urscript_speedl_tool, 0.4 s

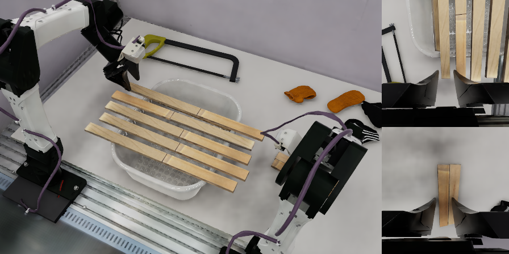R 312 876 537, -32 84 44, 54 -22 81, 38. L -167 738 768, 63 74 -25, -46 10 -88, 41. Camera 904, 0 78 63, 100 0 0

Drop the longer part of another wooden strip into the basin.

speedl(in_tool([0.079, 0.034, -0.133, 0.06, 0.01, -0.01]), a=5) # right
rq_move(147) # right
speedl(in_tool([-0.008, -0.002, 0.006, -0.01, -0.02, -0.01]), a=5) # left
rq_move(138) # left
